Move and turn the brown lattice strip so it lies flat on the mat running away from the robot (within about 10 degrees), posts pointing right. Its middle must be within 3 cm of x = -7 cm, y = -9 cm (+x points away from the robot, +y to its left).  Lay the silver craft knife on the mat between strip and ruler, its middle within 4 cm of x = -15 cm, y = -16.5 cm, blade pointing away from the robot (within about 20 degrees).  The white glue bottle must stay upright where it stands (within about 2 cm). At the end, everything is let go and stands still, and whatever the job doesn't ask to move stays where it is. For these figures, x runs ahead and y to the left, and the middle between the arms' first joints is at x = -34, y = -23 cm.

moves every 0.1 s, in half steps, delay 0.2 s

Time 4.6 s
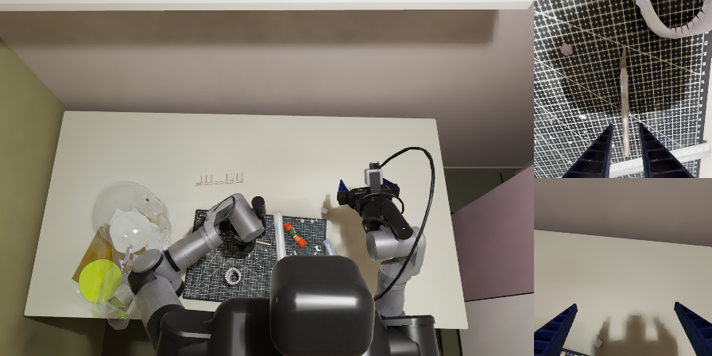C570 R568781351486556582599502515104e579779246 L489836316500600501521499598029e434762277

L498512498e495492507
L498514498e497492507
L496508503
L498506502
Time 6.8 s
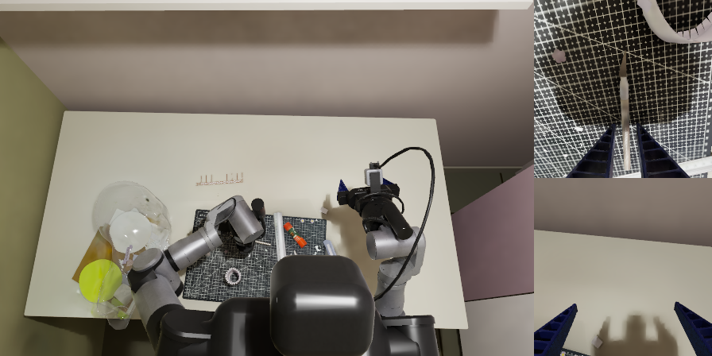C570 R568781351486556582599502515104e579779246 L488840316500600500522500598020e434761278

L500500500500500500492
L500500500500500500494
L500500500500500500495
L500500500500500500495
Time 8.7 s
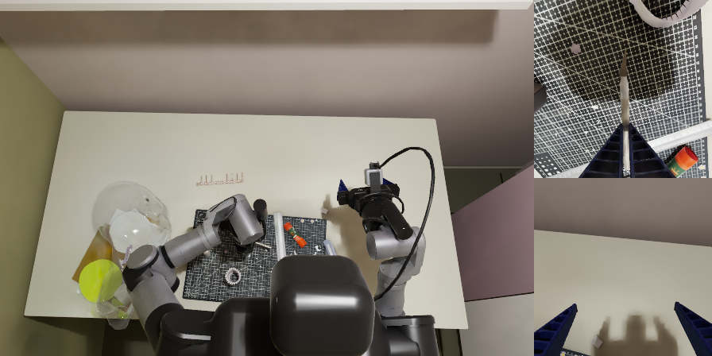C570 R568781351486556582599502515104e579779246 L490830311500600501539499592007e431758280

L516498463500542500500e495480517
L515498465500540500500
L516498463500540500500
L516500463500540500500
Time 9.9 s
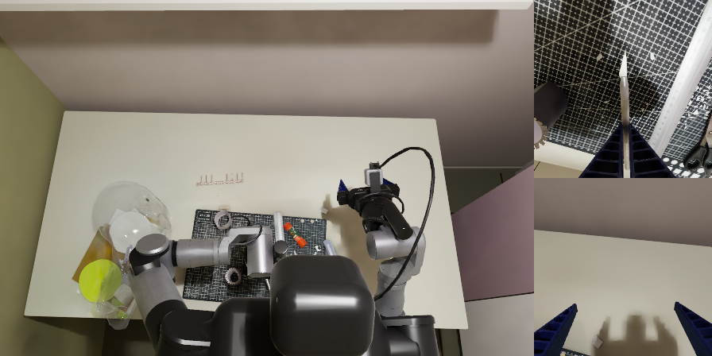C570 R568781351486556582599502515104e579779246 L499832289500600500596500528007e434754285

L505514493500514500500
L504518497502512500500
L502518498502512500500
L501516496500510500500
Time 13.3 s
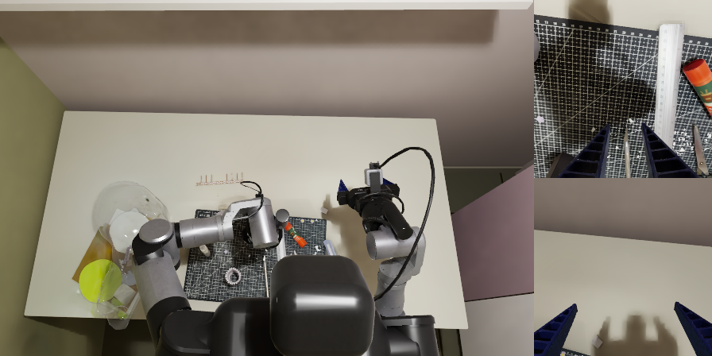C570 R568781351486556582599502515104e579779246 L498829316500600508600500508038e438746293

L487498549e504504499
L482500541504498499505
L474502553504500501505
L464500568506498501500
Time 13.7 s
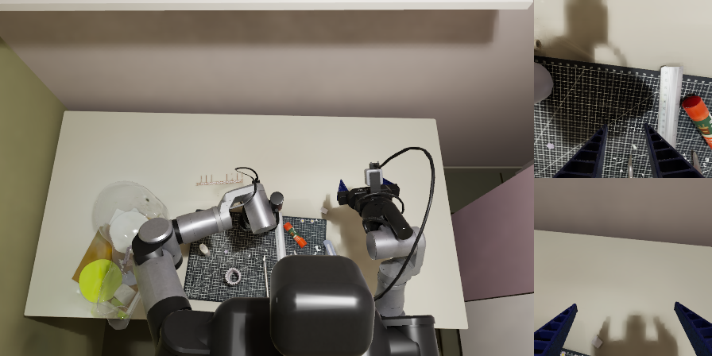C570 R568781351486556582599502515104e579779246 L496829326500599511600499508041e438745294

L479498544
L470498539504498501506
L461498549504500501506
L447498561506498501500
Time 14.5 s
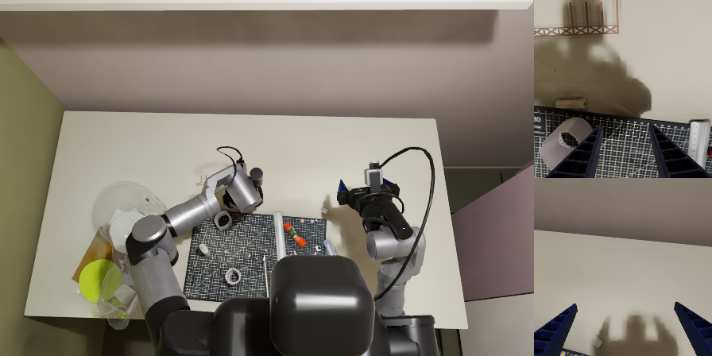C570 R568781351486556582599502515104e579779246 L482829345500598517600499507052e435742294

L462502526e491504493
L460502527502498502500e491506491
L450502532504500501500
L434502543506498501500
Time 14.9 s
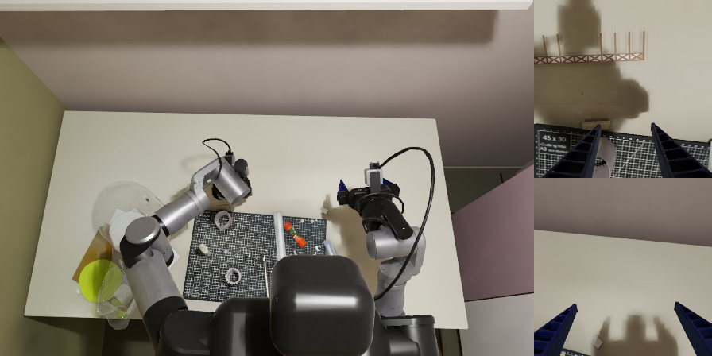C570 R568781351486556582599502515104e579779246 L473829352499598520600499507055e432741293

L457502525
L459506525504498499500
L451508536
L437508540504498501500
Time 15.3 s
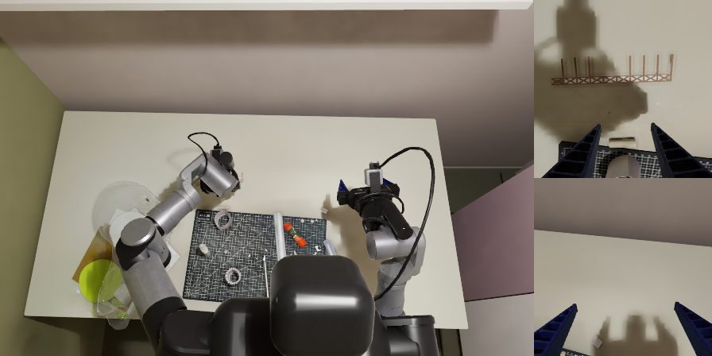C570 R568781351486556582599502515104e579779246 L464829359499597524600499506055e431741293

L460504529
L473508522
L475512524504500499500
L473510524
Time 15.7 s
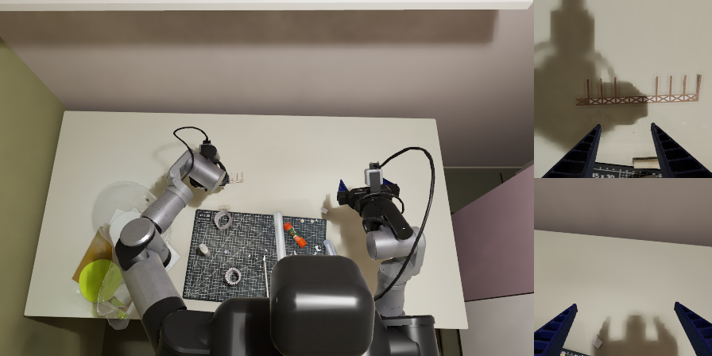C570 R568781351486556582599502515104e579779246 L455831365499597525600500506055e431741293

L480510517
L484508515
L488504514
L490504512
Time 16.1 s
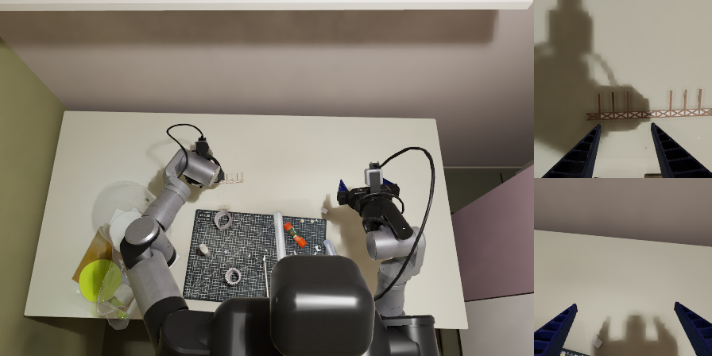C570 R568781351486556582599502515104e579779246 L450834369499596526600500506055e434741294

L492502511
L489502510
L489502510502500502500
L491504509
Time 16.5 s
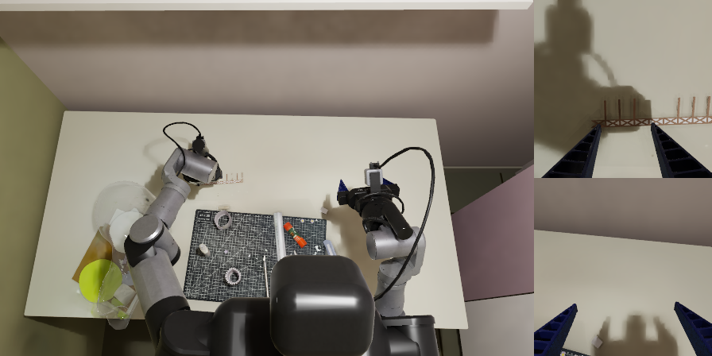C570 R568781351486556582599502515104e579779246 L448835370499596526600500506055e436742295

L495502507
hold
hold
hold
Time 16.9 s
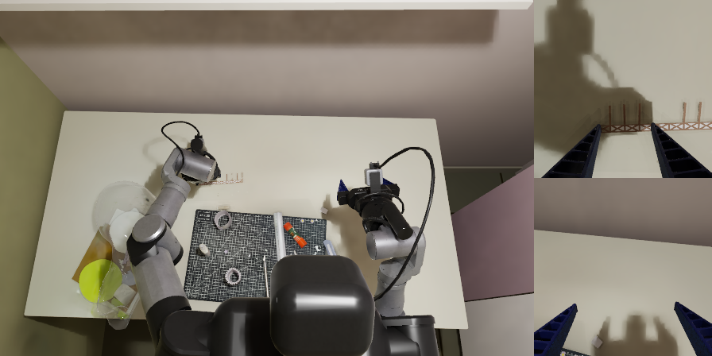C570 R568781351486556582599502515104e579779246 L447835371498596527600500506055e437742295

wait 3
L500504500504500499500
L500510500508500499500
L495514497506500501500
L497514496504500501500
L498514498504500501500
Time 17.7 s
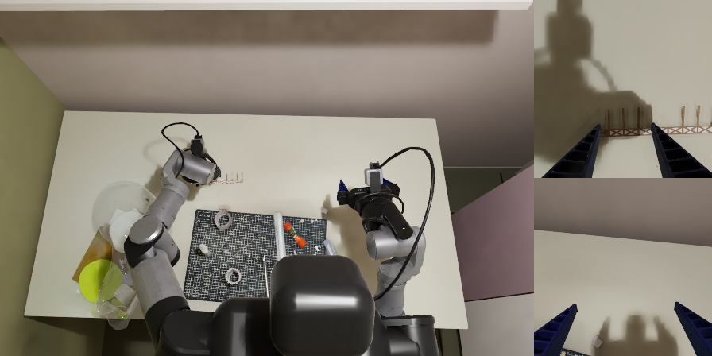C570 R568781351486556582599502515104e579779246 L447836372498595531600500507055e435743294

L497516496504500501500
L497514496
L497514496
L497514496
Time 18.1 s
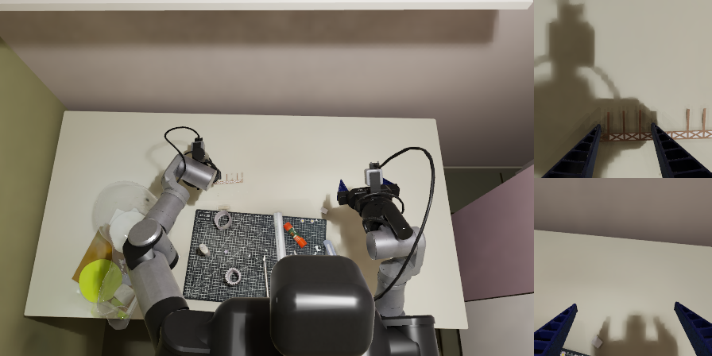C570 R568781351486556582599502515104e579779246 L447839372498594534600500507055e435744293

L497514496
L497512496
L498510498
L499510496
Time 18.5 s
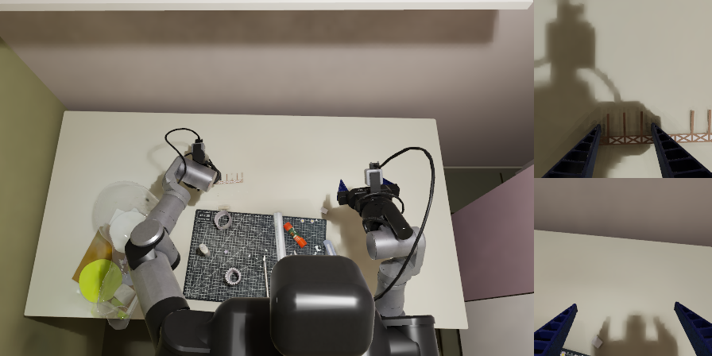C570 R568781351486556582599502515104e579779246 L447841372498594534600500507055e436745293

L499508496
L500500500
hold
L500498498
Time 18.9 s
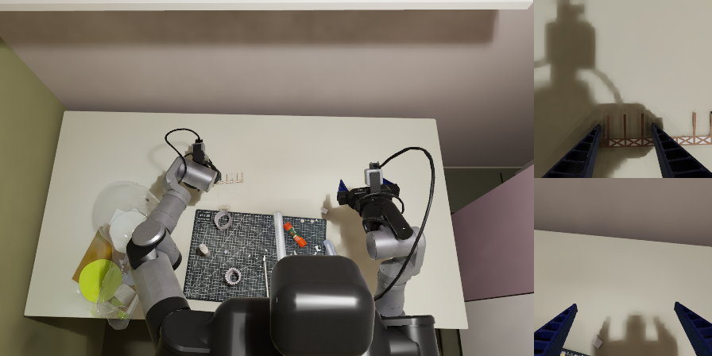C570 R568781351486556582599502515104e579779246 L447841372498594534600500506055e436745293

hold
hold
L500502500500500500495
L500504500500500500495
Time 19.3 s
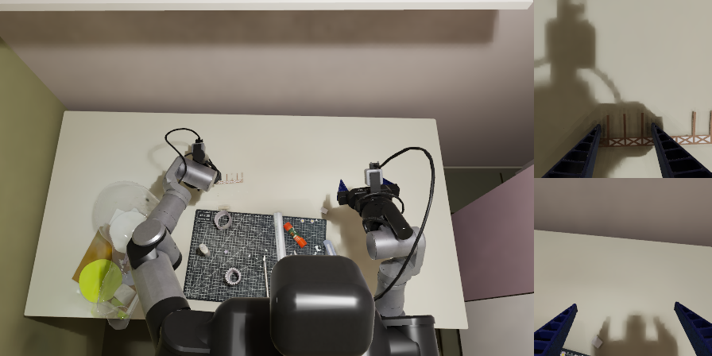C570 R568781351486556582599502515104e579779246 L447841372498594534600500506055e436745293

L500502500500500500492
L502502498500500500492
L502502498500500500492
L500502498500500500492
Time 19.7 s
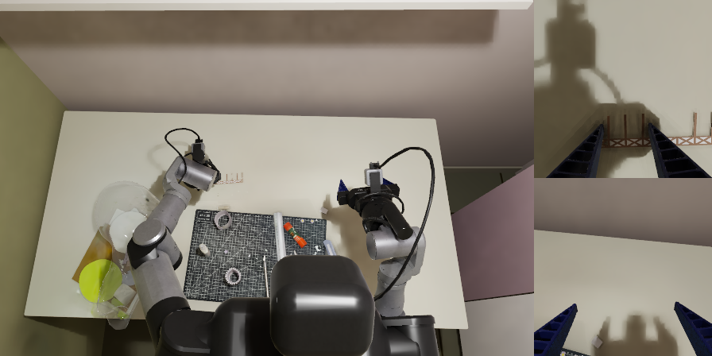C570 R568781351486556582599502515104e579779246 L447841372498594534600500507045e436745293

L496502499500500500492
L498502498500500500492
L498502498500500500492
L500502498500500500495
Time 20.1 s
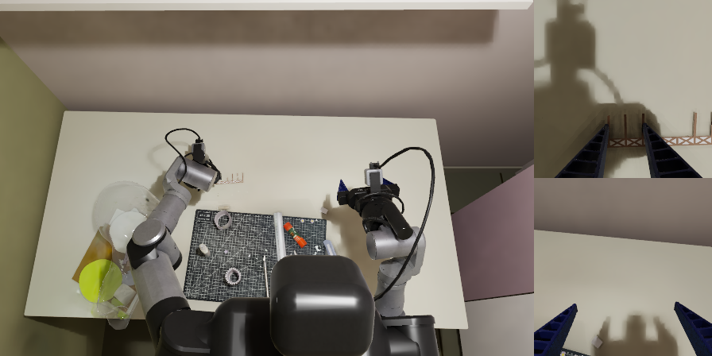C570 R568781351486556582599502515104e579779246 L447841372498594534600500506037e436745293

L500502498500500500495
L500490498500500500506
L500478498
L500452502
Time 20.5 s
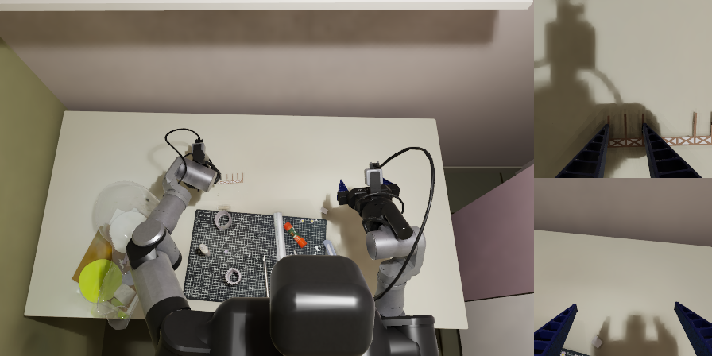C570 R568781351486556582599502515104e579779246 L447841372498594534600500507037e435744293

L505432503
L505450507
L509482507
L504498501
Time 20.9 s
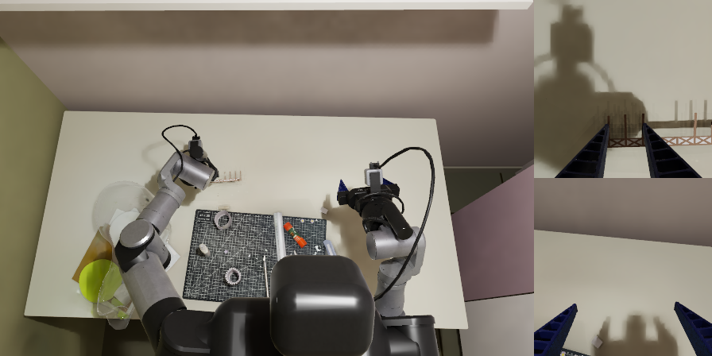C570 R568781351486556582599502515104e579779246 L447831372498594534600500507037e430741292

L502498502
L502498502
L502498502
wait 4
L522498488496514503500
L543498475494530503500
L554498469494538503500
L549500466492536503500
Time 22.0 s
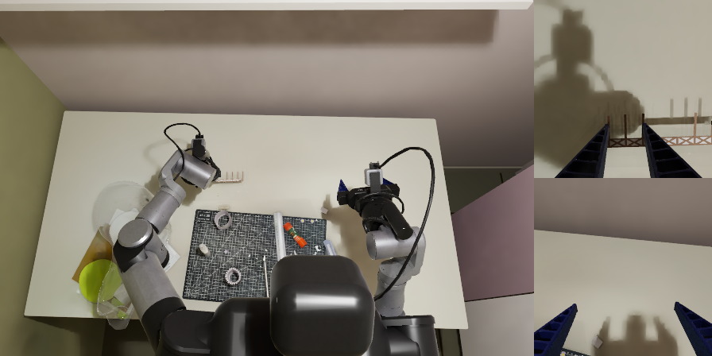C570 R568781351486556582599502515104e579779246 L452831370501595532600501496037e430741292

L549500462492536501500
L549498466494538501500
L547498464494538503500
L548498460496538503500
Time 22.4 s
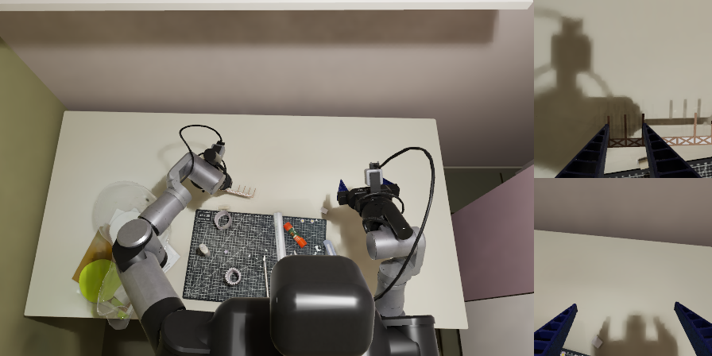C570 R568781351486556582599502515104e579779246 L462830363507596527595501469037e429740292

L546498458496538501500
L542500455496538499500
L537500452498538498500
L537500450498538498500
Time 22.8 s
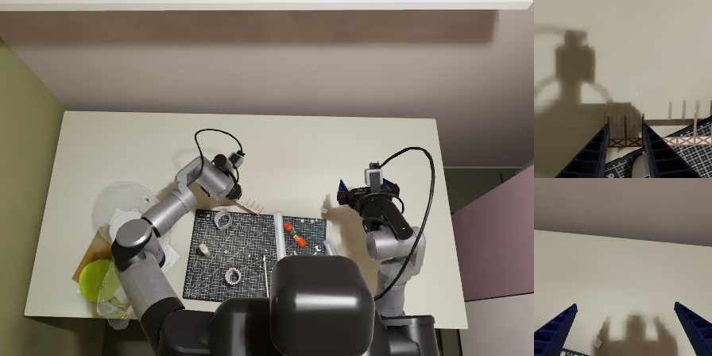C570 R568781351486556582599502515104e579779246 L472830355514597521583501443037e428740291

L534500448498538498500e488512486
L532500446500536498500e487512484
L527500443500536498500
L523498442499538496500
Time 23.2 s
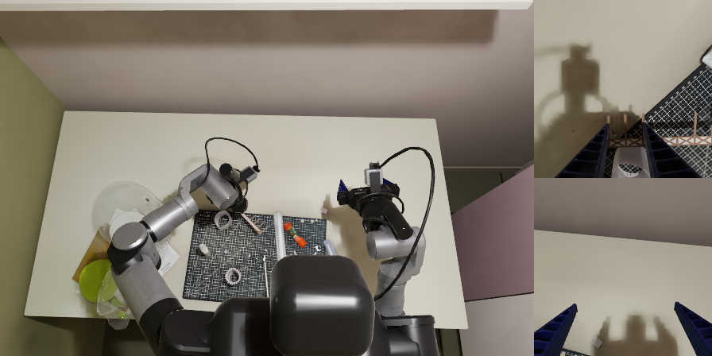C570 R568781351486556582599502515104e579779246 L479829344520597516564499423037e425741289

L519502440501538496500
L515504439501538496500
L516508437501538496500
L515510441503536493500
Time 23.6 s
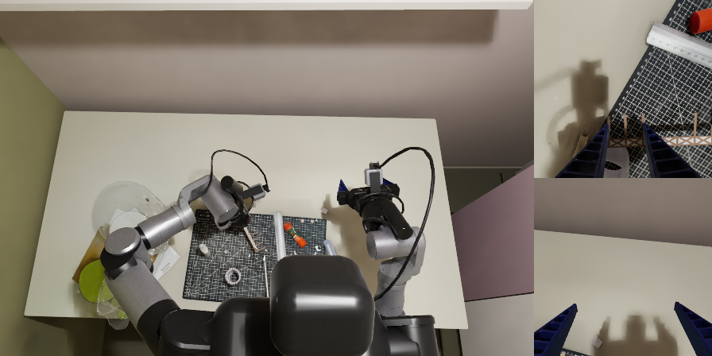C570 R568781351486556582599502515104e579779246 L484829332526596510540499408037e421741286

L508508462501520496500
L501516469500516498500
L504520471502522498500
L503524467501522496500e493518481
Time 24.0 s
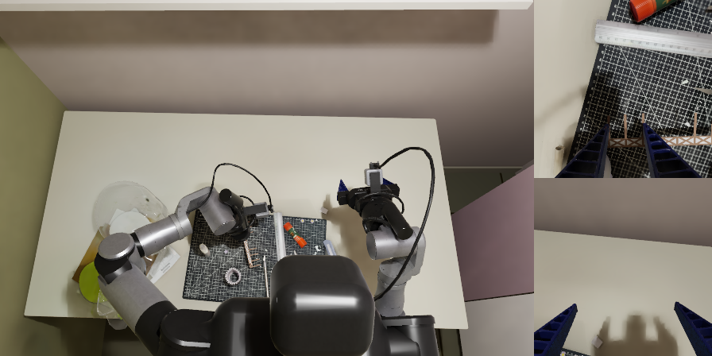C570 R568781351486556582599502515104e579779246 L486831324531595506521500402037e418741283

L501514482502512498500e496514486
L501514492500504498500
L501516496502506498500
L497520494
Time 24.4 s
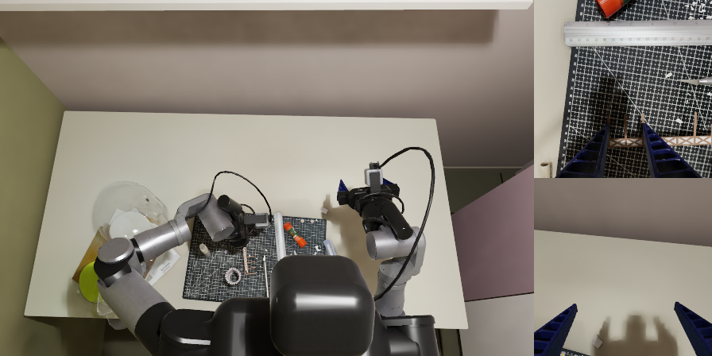C570 R568781351486556582599502515104e579779246 L487834320533594504511500401037e417743281

L495518495500504500500
L497514496
L497514496
L497514496
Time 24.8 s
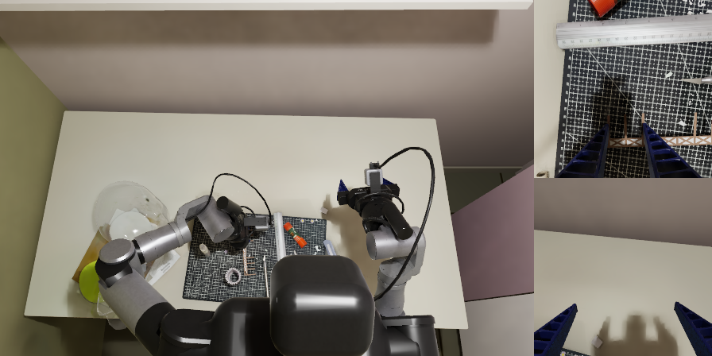C570 R568781351486556582599502515104e579779246 L487837319534594503507501400037e417745280

L496516499
L496512499
L498506498500500500516
L498502498500500500516
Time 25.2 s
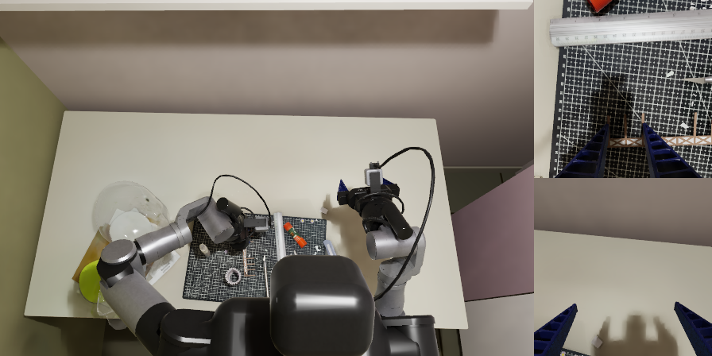C570 R568781351486556582599502515104e579779246 L487839319534594503507501400037e418745280

L498502498500500500511
hold
hold
hold
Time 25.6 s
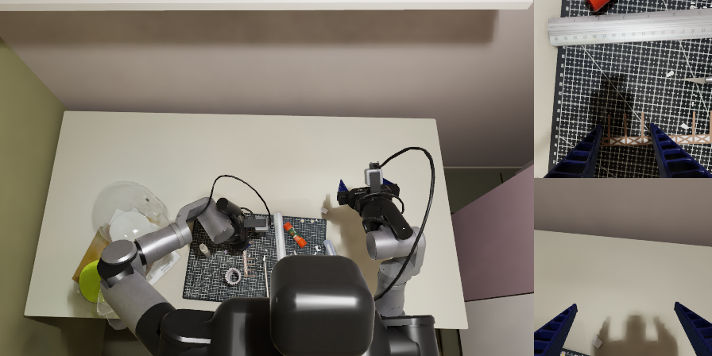C570 R568781351486556582599502515104e579779246 L487840319534594503507501400053e418745280

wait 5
L500482500500500500507
L500464500500500500507
L495438509500500500521
L488424514500502500518
L470416527502500500537
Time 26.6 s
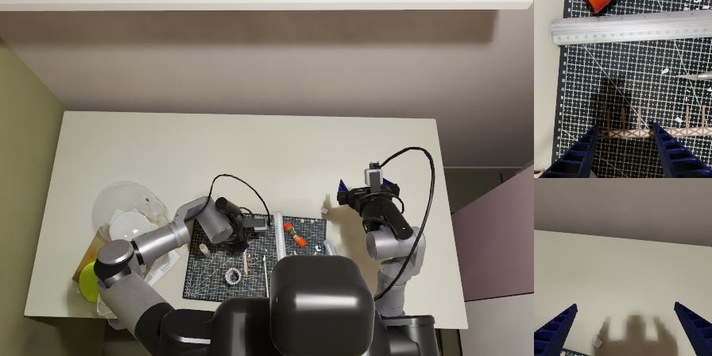C570 R568781351486556582599502515104e579779246 L485834319534594502507500400066e415741280

L455414535502500500528
L470446527502500500516
L494482511
L504498497
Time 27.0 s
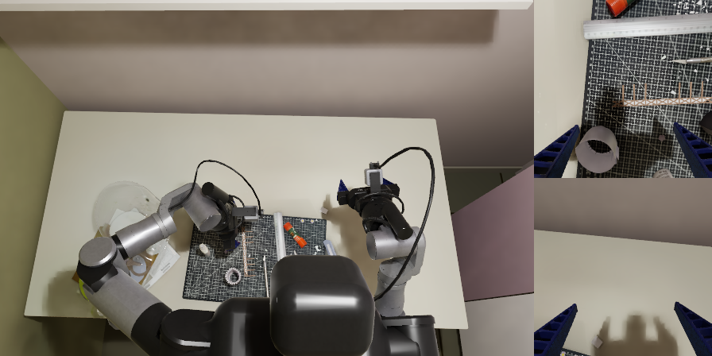C570 R568781351486556582599502515104e579779246 L478819324534594503507501400103e411734280

hold
hold
hold
hold
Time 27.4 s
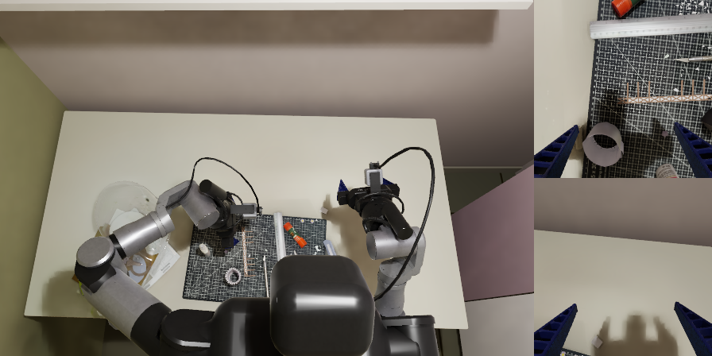C570 R568781351486556582599502515104e579779246 L479819324534594503507501400103e411733280

hold
hold
hold
hold
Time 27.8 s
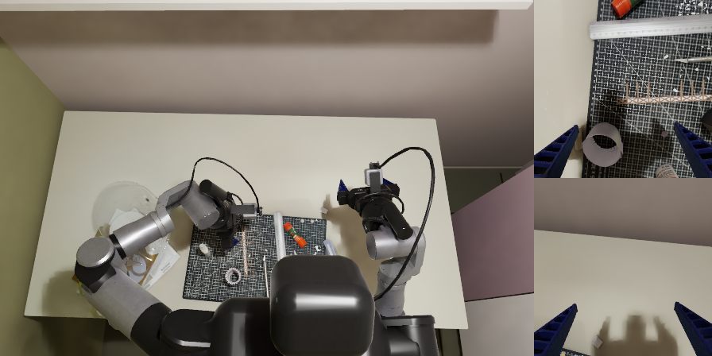C570 R568781351486556582599502515104e579779246 L479819324534594503507501400103e411733280

hold
hold
hold
hold
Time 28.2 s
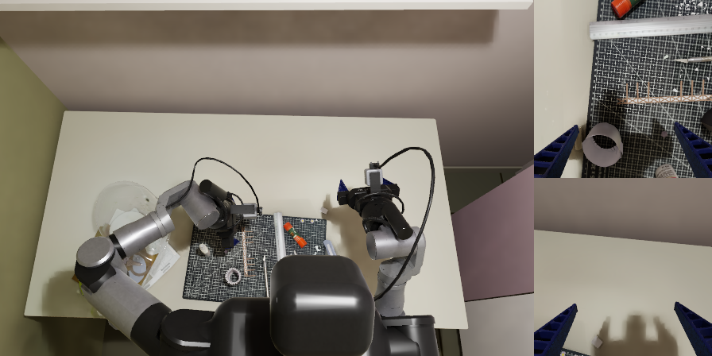C570 R568781351486556582599502515104e579779246 L479819324534594503507501400103e411733280

done
